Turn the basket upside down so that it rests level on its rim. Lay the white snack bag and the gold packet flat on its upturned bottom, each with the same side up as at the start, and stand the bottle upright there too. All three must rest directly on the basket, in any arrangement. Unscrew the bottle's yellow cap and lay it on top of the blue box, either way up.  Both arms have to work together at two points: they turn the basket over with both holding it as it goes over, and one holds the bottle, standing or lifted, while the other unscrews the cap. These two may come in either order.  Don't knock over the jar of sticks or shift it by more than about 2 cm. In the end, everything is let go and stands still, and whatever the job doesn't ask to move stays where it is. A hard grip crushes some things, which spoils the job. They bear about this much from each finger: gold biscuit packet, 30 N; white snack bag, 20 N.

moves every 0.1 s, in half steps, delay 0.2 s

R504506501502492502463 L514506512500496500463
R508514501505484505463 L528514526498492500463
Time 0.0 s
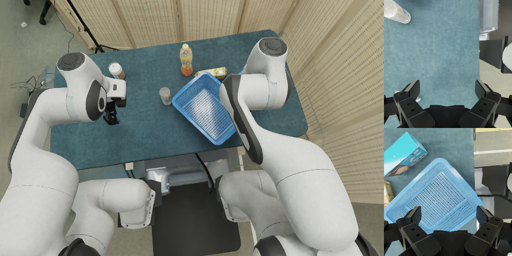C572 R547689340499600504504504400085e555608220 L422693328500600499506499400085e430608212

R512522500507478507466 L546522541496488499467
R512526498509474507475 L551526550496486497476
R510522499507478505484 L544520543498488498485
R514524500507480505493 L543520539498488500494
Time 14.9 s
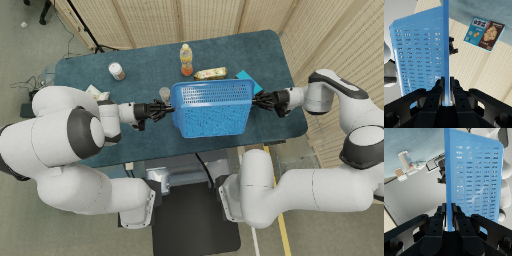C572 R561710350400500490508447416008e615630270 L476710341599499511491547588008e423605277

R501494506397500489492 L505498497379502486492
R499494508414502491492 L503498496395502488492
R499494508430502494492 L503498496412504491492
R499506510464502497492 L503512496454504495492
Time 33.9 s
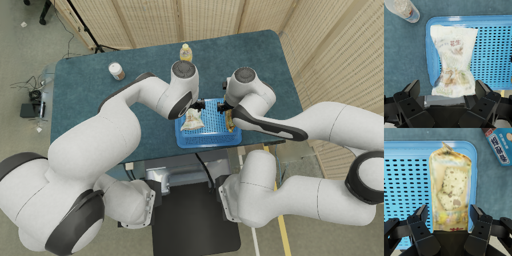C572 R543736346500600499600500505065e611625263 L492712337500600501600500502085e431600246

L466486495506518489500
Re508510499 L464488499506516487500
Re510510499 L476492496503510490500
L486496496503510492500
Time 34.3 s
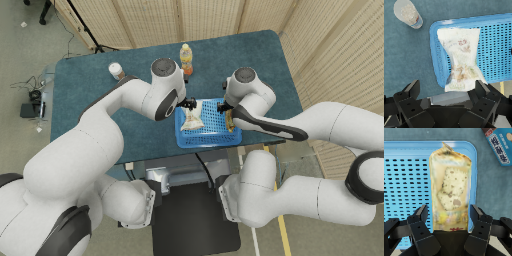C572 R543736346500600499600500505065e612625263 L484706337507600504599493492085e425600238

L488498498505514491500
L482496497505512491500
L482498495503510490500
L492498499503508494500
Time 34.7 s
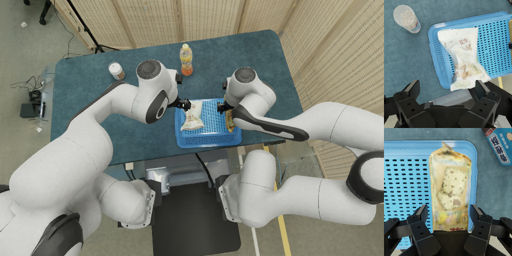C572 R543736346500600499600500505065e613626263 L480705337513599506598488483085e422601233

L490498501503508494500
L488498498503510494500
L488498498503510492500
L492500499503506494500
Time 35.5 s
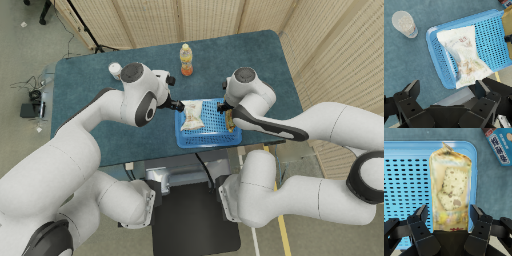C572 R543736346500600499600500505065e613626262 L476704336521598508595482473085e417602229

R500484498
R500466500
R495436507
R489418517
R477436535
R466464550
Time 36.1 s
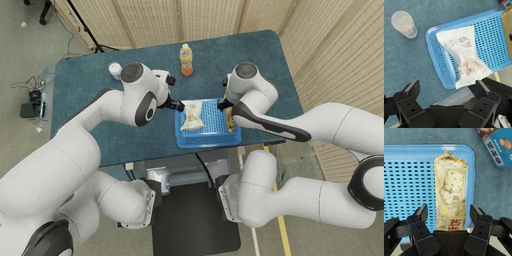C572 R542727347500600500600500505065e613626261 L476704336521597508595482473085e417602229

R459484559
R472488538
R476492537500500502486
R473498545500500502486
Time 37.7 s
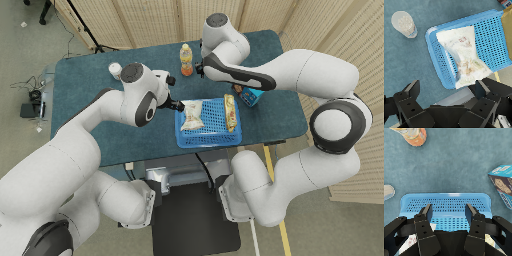C572 R516713385500600500600500506052e590620295 L476704336521597508595482473085e417602229

R460484563
R455484560
R463484557
R465486559
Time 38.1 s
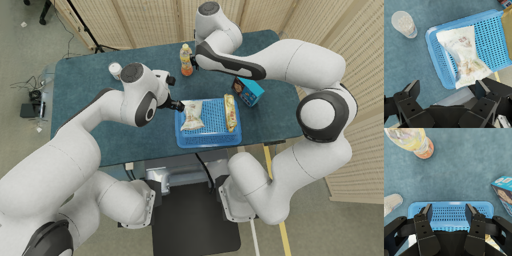C572 R510710394500600501600500505052e584622303 L476704336521597508595482473085e417602229

R463486559
R461486561
R463488559
R465488559
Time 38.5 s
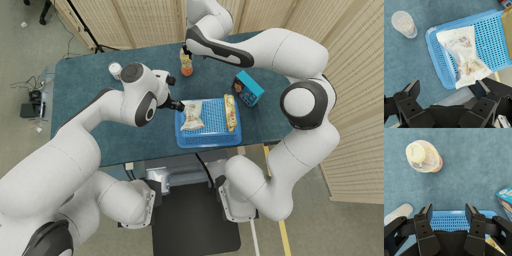C572 R502706406499600501600501505052e576627313 L476704336521597508595482473085e417602229

R467490556
R473492548
R478496537
R483500530
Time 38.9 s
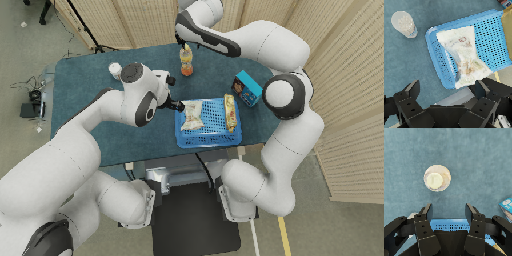C572 R495703417499600500600501505052e567633321 L476704336521597508595482473085e417602229

R488500525e478534525
R489502521e482534524
R494502513
R494502511
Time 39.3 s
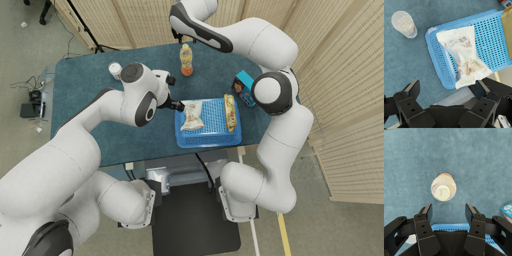C572 R491702423500600500600500505052e561638325 L476704336521597508595482473085e417602229

R493500509
R492504513
R494506513
R496506514e488526514
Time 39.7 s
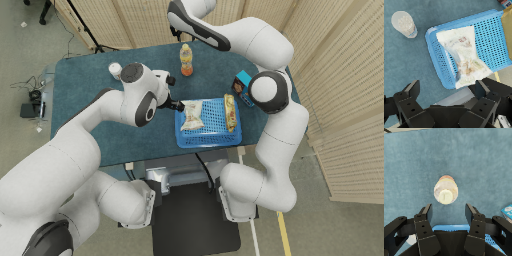C572 R489701425499600500600501505052e558641327 L476704336521597508595482473085e417602229

R499504508e494522511
R500506502
R500506498
R500506498
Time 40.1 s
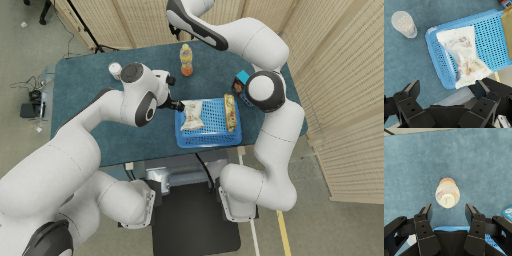C572 R489701427499600500600501505052e556644329 L476704336521597508595482473085e417602229

R500506498
R502506498
R500506500
R500504500
hold
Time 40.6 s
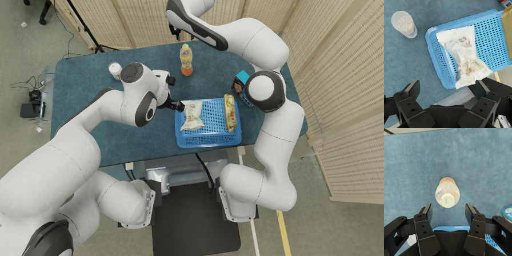C572 R489701427500600500600500505052e556644329 L476704336521597508595482473085e417602229

hold
hold
R500512498
R499524496
R499538496
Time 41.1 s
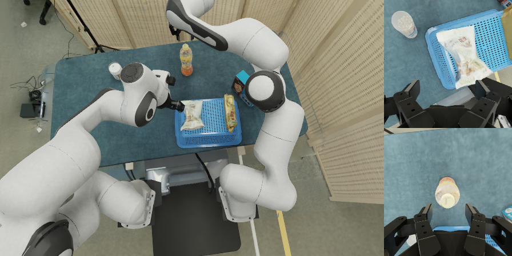C572 R489701427500600500600500505052e556644329 L476704336521597508595482473085e417602229

R500540498
R500534498
R500518500e513518508
R500514500e511520508
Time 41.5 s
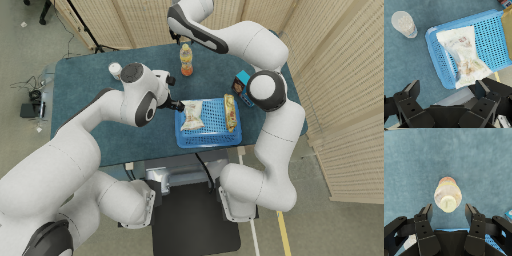C572 R488708426500600499600500505052e558646330 L476704336521597508595482473085e417602229

R502514498
R502518498
R498514500
R500510500
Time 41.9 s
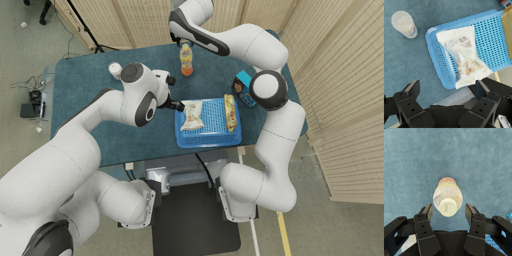C572 R488712426500600499600500505052e560649331 L476704336521597508595482473085e417602229

R500512500
R500514500
R500510500e509516505
R502504500500500502460e509516505
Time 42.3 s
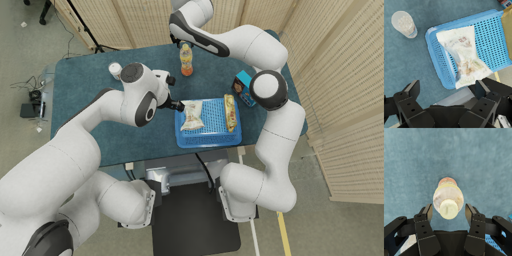C572 R488714426500600499600500505052e560650331 L476704336521597508595482473085e417602229

R502500498498500502460
R502498498500500500460
R498498498500500500460
R498500500500500500469
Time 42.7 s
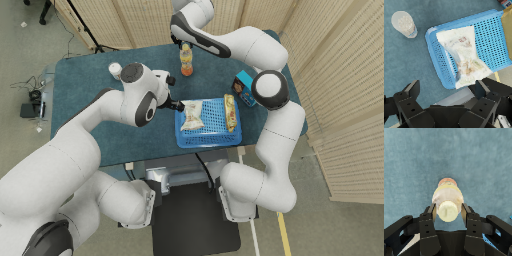C572 R489715426500600499600500505035e562652332 L476704336521597508595482473085e417602229

R502500500500500500472
R500500500500500500473
R500500500500500500473
R500486500 L504500503503506496500
R500470500 L509500505505512491500
R503442496 L513502508509522483500
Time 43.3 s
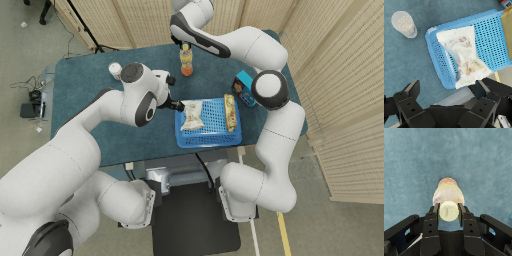C572 R488715426500600499600500505027e561651332 L476704336521597508594482472085e417602229

R503424492 L515502506511528479500
R516432472 L515502508509526479500
R531450456 L517502509509524481500
R535468453 L517502509506520485500
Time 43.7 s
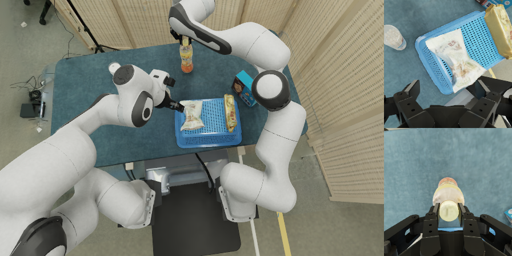C572 R489705425500600500600500505027e562647330 L478704338533594510586474456085e413603231

R538476449e569478472 L517504511506518487500
R532482446e567482470 L518504513508520487500
R540484437 L520502515508520485500
R545484440 L522504515506520485500
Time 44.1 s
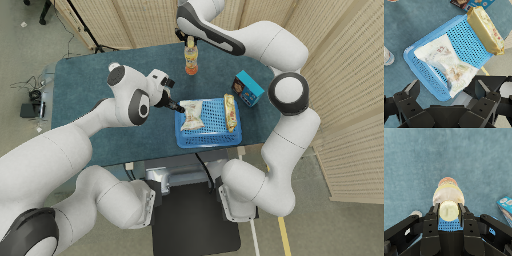C572 R496698416500600499600500505027e572641325 L481704339545589509575468442085e410603235

R541480441 L524504516506520485500
R535482441 L526502518508520487500
R537478441 L526504518508520487500
R539474443 L526504518508520485500
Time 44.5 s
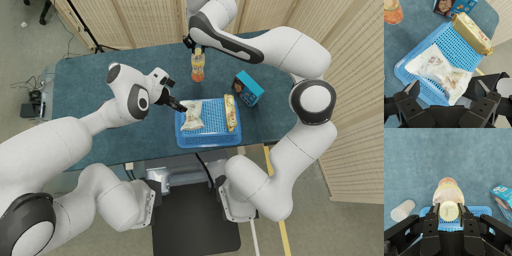C572 R505696403500600499600500505027e586637317 L486704341555583506561464429085e408602241

R539472445 L526504518506520485500
R535468444 L526504516506520487500
R533464444 L528502518506522487500
R532460446 L526504518506520485500
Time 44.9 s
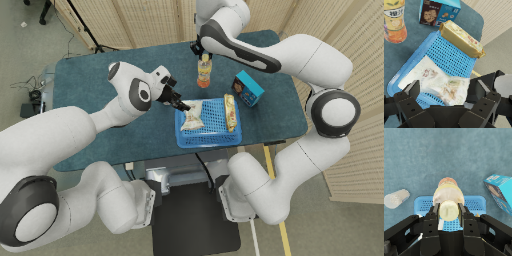C572 R513692392500600499600500505027e596634307 L491705344564577502546463419085e409602249

R529460444 L521504519506520485500
R525462441 L520504517508520487500
R519462440 L519502519508520487500
R515464440 L520502517508520487500
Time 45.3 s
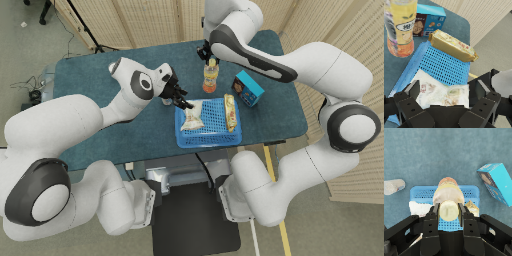C572 R519685381500600499600500505027e603632298 L496705347572570495529464411085e414601256

R511466437e523492453 L518504517506522487500
R510466435e522492451 L518504517506520487500
R508468432 L517502519508520487500
R504472432 L516502515508520487500
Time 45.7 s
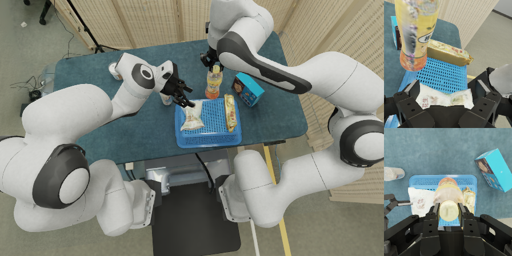C572 R522678368500600499600500505027e608631290 L500705349577563488512467406085e422601262

R498478431 L514502512506520487500
R498490429 L514504514508522485500
R498500429 L516504515509526483500
R498504445 L510504512506520489500
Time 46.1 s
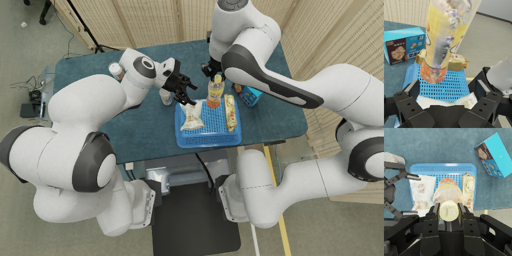C572 R522674354500600499600500505027e613632282 L503705351581555479494473404085e434602268

R498522469e514506476 L509504507506520489500
R500536488e509506481 L510502501508520487500
R499540492 L510506501506520487500
R499530496 L507510505508518489500
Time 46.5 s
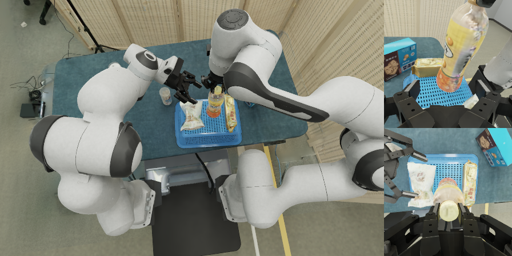C572 R522677344500600499600500505027e616634277 L506705352582548469476480405085e445606275

R498520502 L508504499506518489500
R500518502 L502504498505514491500
R500516502 L502506500505512495500
R500506502 L504504501503508496500
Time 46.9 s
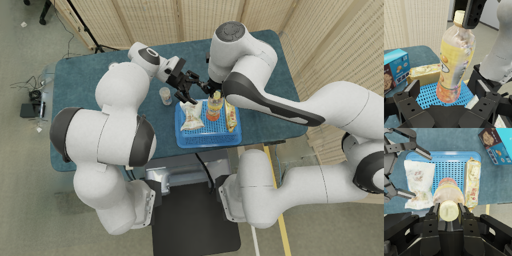C572 R522684343500600499600500505027e617635275 L507706352582542461462488408085e451610281

R500506502 L504504501503512494500
R500508502 L500504498505516491500
R500510502 L502506498505518491500
R499506504 L502506500505514493500
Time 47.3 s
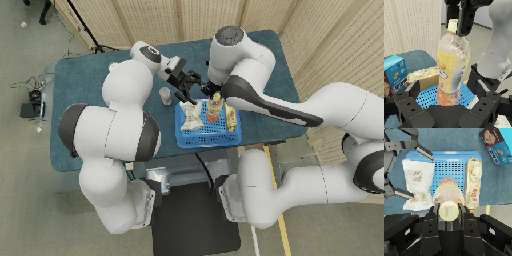C572 R522687343500600499600500505027e618636275 L508706352581539455454493411085e453612284

L500506500503514494500
R500496502 L498506498505516493500
R500496502 L500506500503510496500
R500496502 L500504502
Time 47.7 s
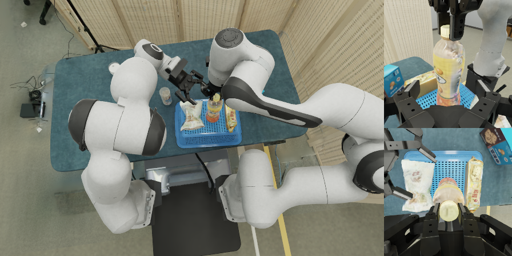C572 R522689343500600499600500505027e618636275 L509706351578535449445500416085e456615288

hold
hold
L498504498
L498504498
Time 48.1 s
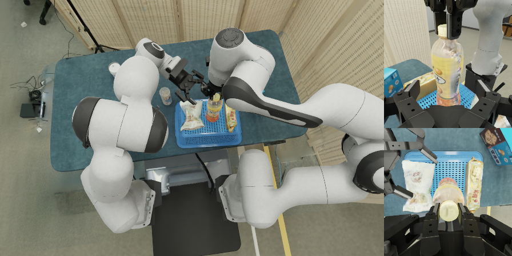C572 R522689343500600500600500505027e618636275 L509706351577534447443502418085e457617289

hold
hold
hold
hold
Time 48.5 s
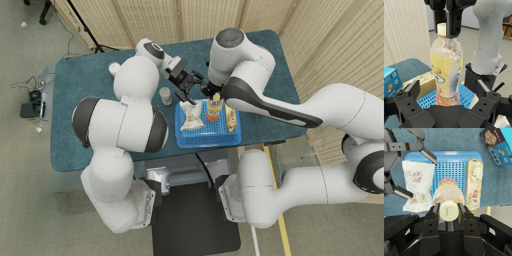C572 R522688344500600500600500505027e618636275 L509707351577535447443501418085e457617289

L511506494
L522510485
L541520472
L549522467
L533516479
L527512484
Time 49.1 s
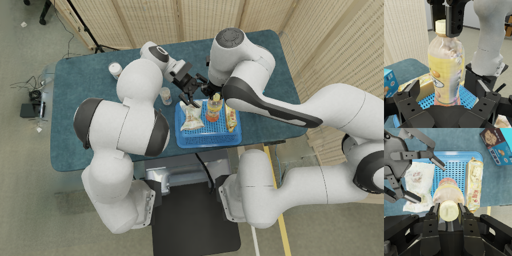C572 R522688344500600500600501505027e618636275 L514709347577535446442501418085e458616288

L522510485
L525510481
L522510487
L513506492
